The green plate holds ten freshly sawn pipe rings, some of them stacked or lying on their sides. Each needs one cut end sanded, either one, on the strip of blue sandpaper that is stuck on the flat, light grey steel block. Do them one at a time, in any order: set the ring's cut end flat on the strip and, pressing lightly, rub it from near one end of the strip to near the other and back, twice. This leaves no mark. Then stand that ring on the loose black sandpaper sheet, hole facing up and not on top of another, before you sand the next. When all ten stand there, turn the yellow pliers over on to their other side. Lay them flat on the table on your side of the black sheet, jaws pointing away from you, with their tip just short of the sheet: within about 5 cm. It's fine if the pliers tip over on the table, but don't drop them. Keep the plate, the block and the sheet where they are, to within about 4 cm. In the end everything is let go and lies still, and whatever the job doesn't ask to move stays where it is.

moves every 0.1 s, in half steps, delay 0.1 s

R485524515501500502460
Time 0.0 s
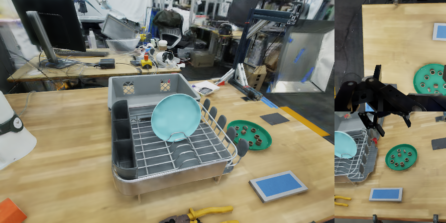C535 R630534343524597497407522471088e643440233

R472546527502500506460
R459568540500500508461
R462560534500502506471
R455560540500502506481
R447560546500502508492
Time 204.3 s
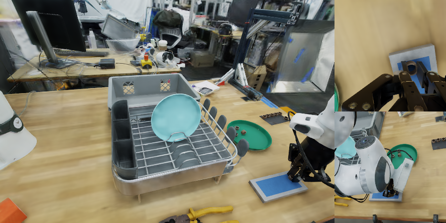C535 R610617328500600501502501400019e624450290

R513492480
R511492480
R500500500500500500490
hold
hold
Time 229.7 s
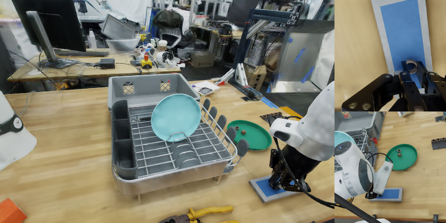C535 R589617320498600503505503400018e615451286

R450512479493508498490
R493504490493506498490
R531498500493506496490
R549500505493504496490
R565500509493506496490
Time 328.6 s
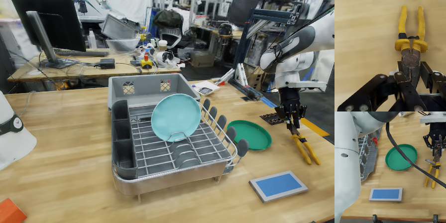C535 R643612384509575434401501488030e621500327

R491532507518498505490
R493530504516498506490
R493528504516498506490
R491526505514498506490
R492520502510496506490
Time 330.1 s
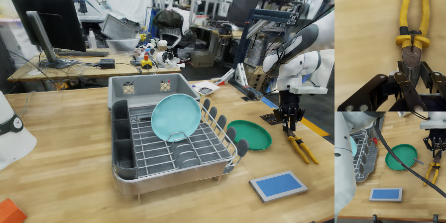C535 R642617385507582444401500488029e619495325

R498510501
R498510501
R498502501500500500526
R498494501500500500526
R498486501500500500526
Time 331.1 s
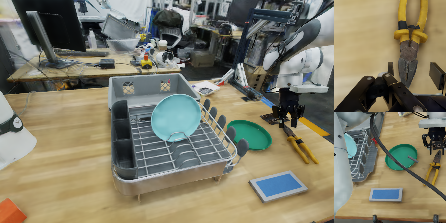C535 R641614389507587451401501487056e617490322

R500370494542500509500
R499376488542500509500
R499410482529500506500
R500444477516500504500
R502474479
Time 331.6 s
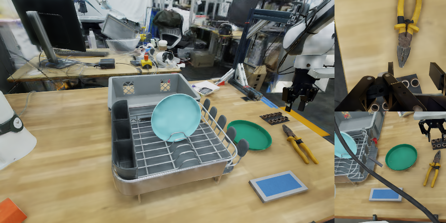C535 R640594392503597475401500488056e616468309

R509490487e516482489
R513494494e513492496
R512492499
R509490502
R505490503
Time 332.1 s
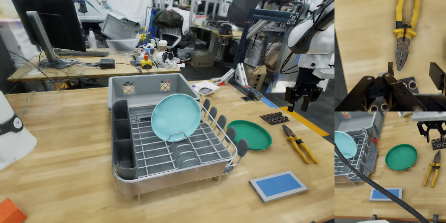C535 R640593390503597477401500487056e617465306

R503492503
R502494501
hold
hold
hold
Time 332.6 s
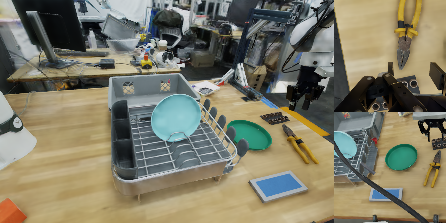C535 R641592390503597477401500487056e619463305

hold
hold
hold
hold
hold
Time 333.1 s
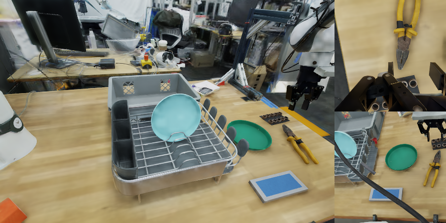C535 R641592390503597477401500487056e619463305

hold
hold
hold
hold
hold
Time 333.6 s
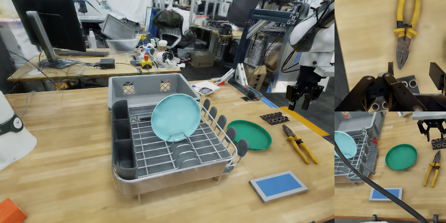C535 R641592390503597477401500487056e619463305

hold
hold
hold
hold
hold
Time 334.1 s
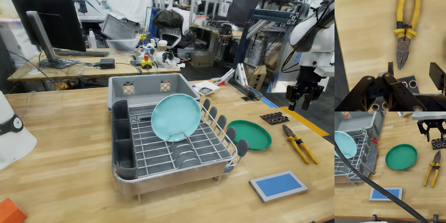C535 R641592390503597477401500487056e619463305

done
